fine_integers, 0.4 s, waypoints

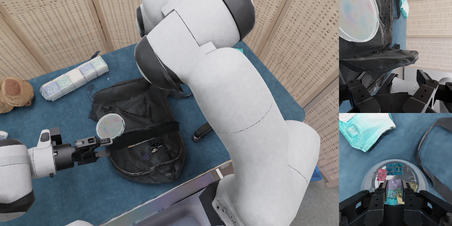R 612 -306 50, -13 -12 -98, -68 73 0, 23. L 283 97 136, -2 -95 -32, -1 -32 95, 79. Camera -12 -5 805, 44 -17 -88, -38 -93 -1
61191,-30554,4995,10906,-27710,933,2271,28269,9672,13606,18993,-239,-185,7949

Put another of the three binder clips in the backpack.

61478,-28806,13580,10855,-27674,948,33,28267,9675,13606,18993,-240,-186,7952
